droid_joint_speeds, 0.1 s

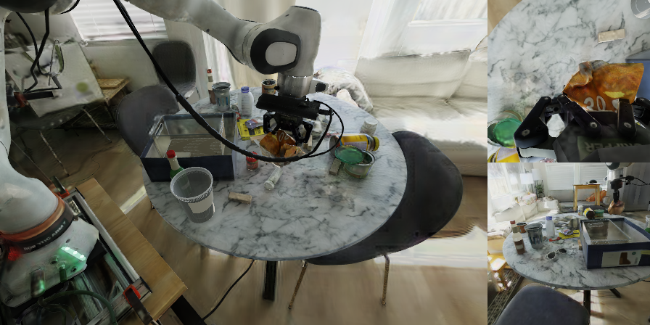R joints -13 31 -14 -95 3 119 -45, 574 -292 151, -15 -3 -99, -29 96 2, 63. Camera 125 -572 576, 52 52 -68, 67 -74 -6

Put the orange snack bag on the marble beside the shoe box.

[-0.15, 0.33, 0.01, 0.38, 0.05, -0.05, -0.12, 0.73]
